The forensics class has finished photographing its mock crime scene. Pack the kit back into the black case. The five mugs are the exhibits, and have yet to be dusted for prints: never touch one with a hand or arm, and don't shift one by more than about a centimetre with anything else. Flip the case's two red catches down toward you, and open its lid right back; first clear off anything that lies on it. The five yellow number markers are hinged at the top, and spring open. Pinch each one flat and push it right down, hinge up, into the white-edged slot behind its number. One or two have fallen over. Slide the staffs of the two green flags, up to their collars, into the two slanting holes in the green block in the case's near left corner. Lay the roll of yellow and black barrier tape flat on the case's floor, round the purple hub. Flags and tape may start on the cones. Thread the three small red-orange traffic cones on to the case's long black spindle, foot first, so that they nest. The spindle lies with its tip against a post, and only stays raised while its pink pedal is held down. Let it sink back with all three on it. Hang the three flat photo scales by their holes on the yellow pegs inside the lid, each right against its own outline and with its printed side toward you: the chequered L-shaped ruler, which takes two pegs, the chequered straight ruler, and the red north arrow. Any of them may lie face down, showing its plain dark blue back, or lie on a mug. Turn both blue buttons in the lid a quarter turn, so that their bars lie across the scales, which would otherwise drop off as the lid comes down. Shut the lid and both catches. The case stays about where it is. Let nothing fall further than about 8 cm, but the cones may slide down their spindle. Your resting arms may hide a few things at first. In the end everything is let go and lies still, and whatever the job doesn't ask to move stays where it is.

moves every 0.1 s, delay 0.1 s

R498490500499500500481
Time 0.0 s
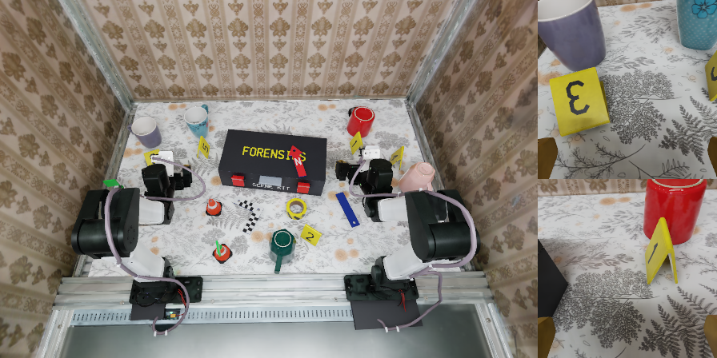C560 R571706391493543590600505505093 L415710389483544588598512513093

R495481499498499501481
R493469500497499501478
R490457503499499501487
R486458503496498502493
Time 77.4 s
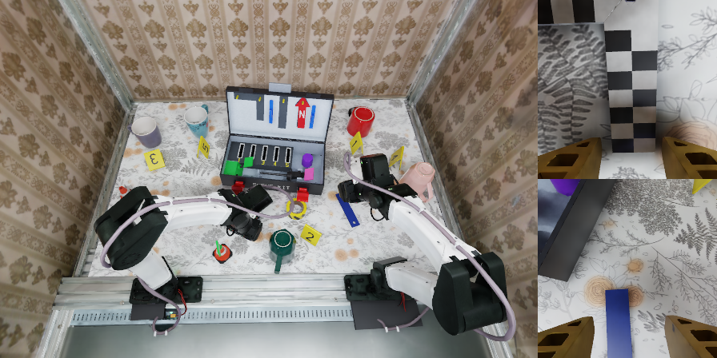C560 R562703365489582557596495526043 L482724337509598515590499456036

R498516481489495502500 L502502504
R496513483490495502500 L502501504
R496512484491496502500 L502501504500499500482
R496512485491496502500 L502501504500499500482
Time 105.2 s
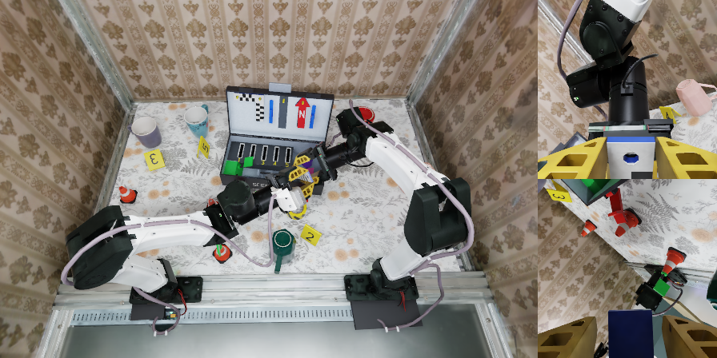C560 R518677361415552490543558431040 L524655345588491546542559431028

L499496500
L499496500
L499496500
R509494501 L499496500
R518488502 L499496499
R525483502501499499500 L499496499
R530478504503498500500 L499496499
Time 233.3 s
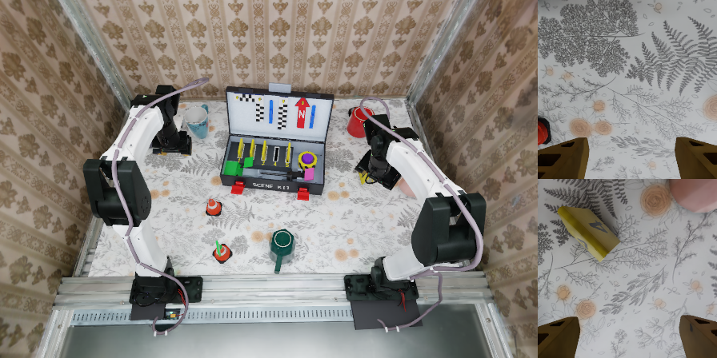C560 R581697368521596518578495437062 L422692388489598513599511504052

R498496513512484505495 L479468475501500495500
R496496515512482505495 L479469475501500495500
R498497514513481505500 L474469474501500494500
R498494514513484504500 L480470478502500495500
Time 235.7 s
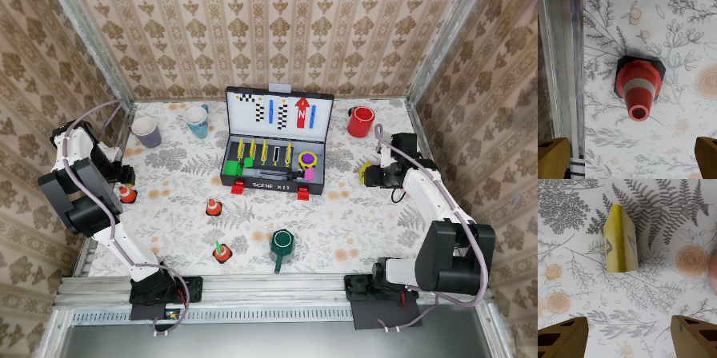C560 R584702371503590544600498498051 L379704366496600497599504515077

R497487513512497502500 L508498500503501496500
R498489513509498501500 L508496501504501496500
R499493511507499501500 L509495501504500496500
R500496508504500500500 L509495501504500496500
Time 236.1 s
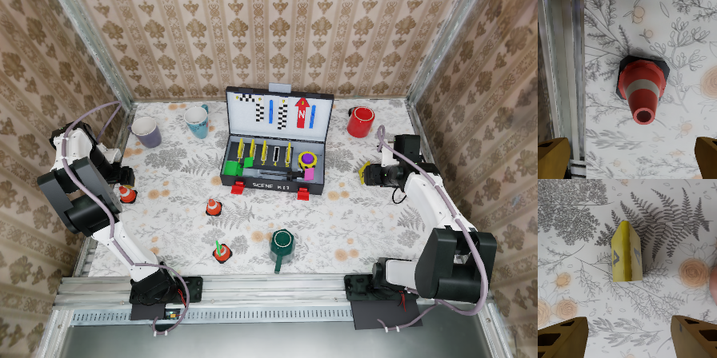C560 R583699373500586551600500500051 L379705366497600496599503515077

R501498504 L508495500503500497500
L505493501503500498500
L503492501
L501492501
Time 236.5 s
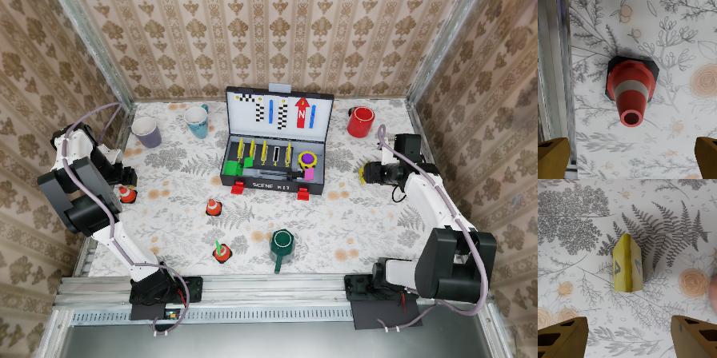C560 R583699374500584554600500501051 L381706366501600497599499515077

L500492500
L499493499
L499495499
hold
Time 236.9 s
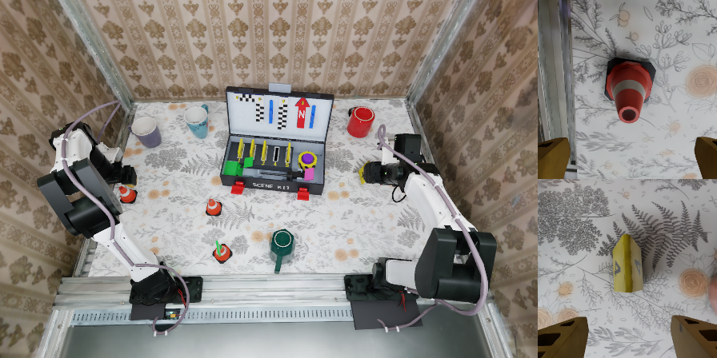C560 R583699374500584554600500501051 L381704366500600500599500515077

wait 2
R500511506499499500500
R500521513499498500500
R500530518499497500500
R499533518499497500500
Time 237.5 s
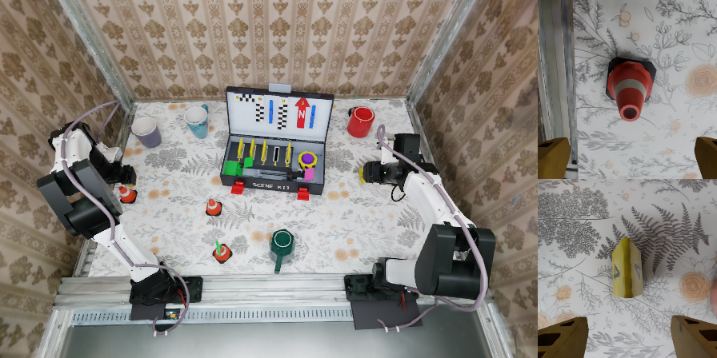C560 R584703377500585553600500501051 L381704366500600500599500515077

R499526517501496500500
R498514515502497500500
R498511514502497500500
R497512512501497500500
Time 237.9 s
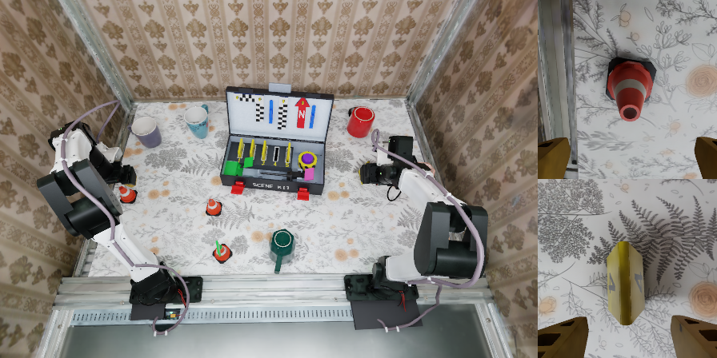C560 R584708380500585552600499502051 L381704366500600500599500515077

R497514510
R497514509
R498512507
R498513507
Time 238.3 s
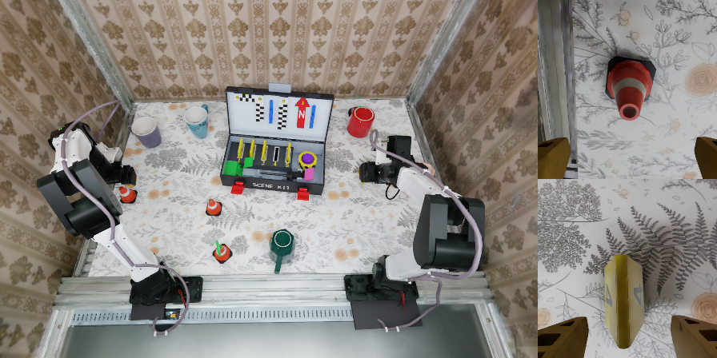C560 R584711382500585553600499502051 L381704366501600500599499515077

R497514506
R497515506
R497512504
R497510502
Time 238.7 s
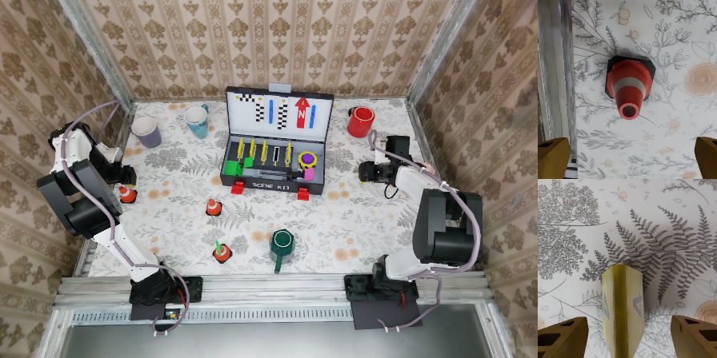C560 R585713384500585553600499502051 L381704366501600499599499515077

R497508501
R497508500
R497509500
R497509500
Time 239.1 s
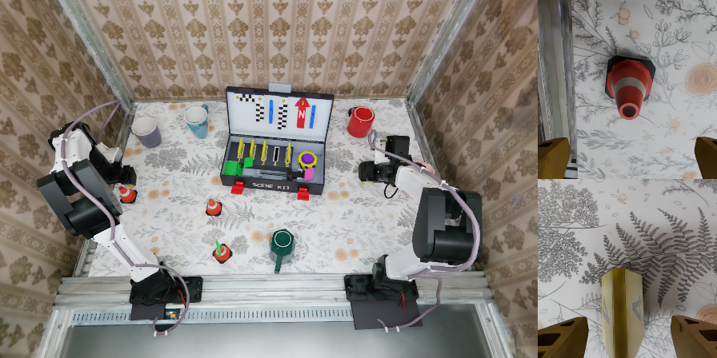C560 R585713384500584554600499502051 L381704366501600499599499515077

R497508499
R497505499
R497501500
R497500501
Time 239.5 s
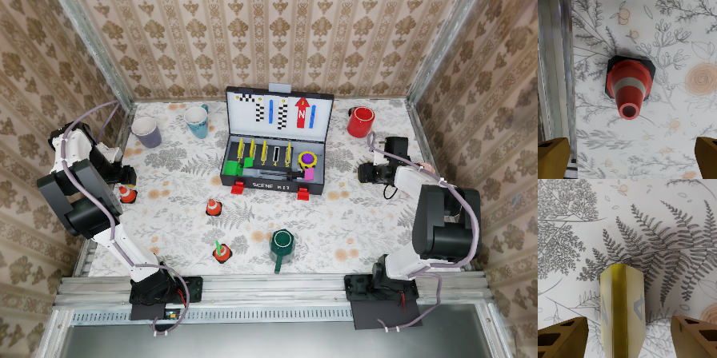C560 R584715384499585553600499503051 L381704366501600499599499515077

R497500501
hold
hold
hold
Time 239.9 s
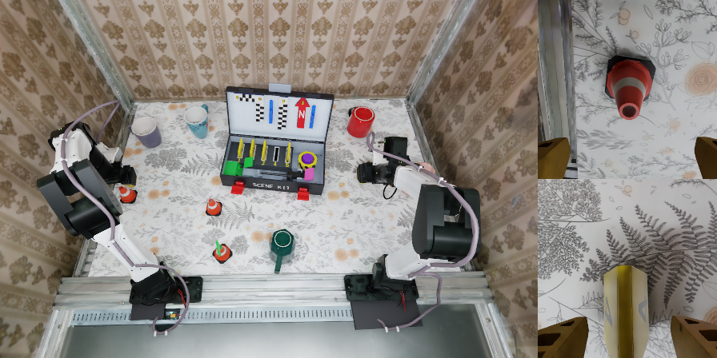C560 R584715384499585553600499504051 L381704366501600499599499515077

hold
hold
R500499500501500500460
R500499500501500500460
R501499500500500500468
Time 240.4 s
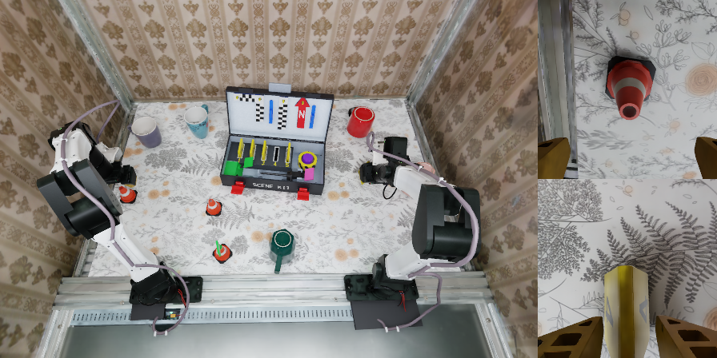C560 R584715385498584554600499504012 L381704366501600500599499515077

R501501498499500500488
R501501498499500500493
R501501498499500500493
R501501498499500500493
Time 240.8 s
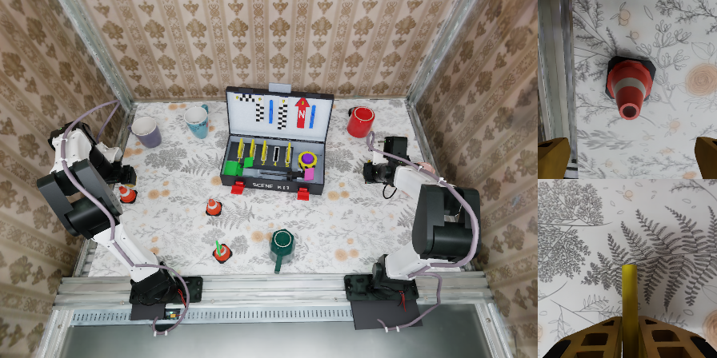C560 R584715385498584553600499504007 L381704366501600500599499515077

R501501498
R501501498
R500501498
R500501498
R500501498
R501501498
R500501498
R500501498
R500501498
R500501498
R500501498
R500501498
R500501498
R499490498
R499478498
R499466499
R498456502
R491452510504501500493
R484453513504502500493
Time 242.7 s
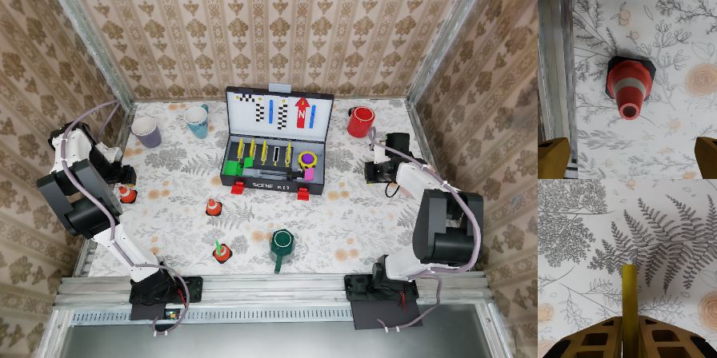C560 R583708382498587549600500505007 L381704366501600500599499515077

R472458513503503501493
R468460513502505500493
R470462513502507500493
R471463514502509499493
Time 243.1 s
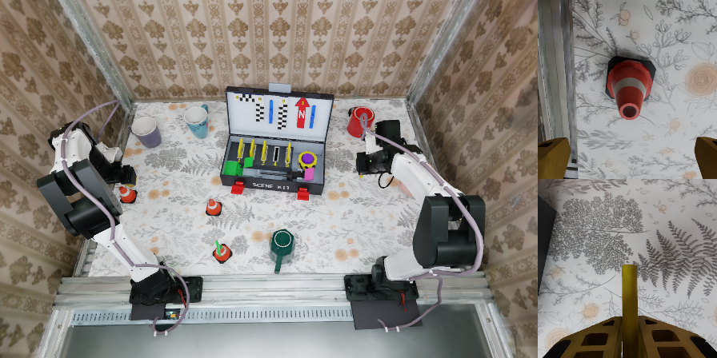C560 R571699384494588547600503508007 L381704366501600500599499515077

R472466514502510499493
R470469514501510499493
R481477511501510499493
R480479512501510498493
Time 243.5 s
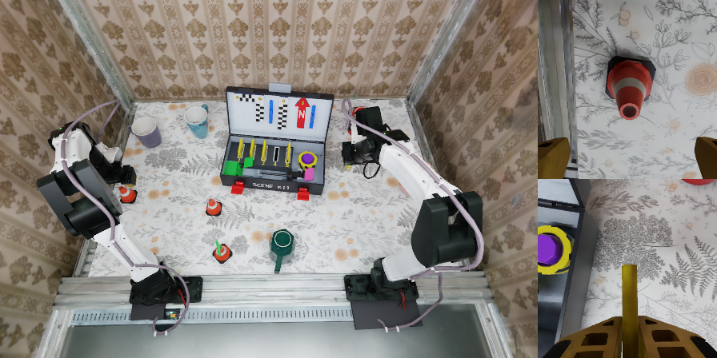C560 R559691386495588546600503506007 L381704366501600500599499515077

R477478513502510498493
R467475516503509498493
R475478514504508498493
R476480514504509498493
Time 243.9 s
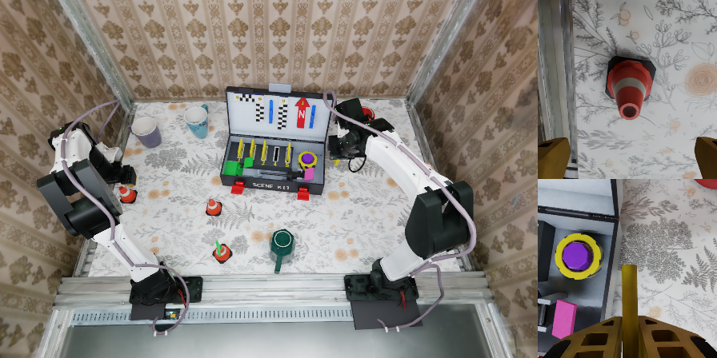C560 R549687388496589545600503503007 L381704366501600500599499515077

R475483514504510498493
R465482517505509498493
R473484515505508498493
R474487515506509498493
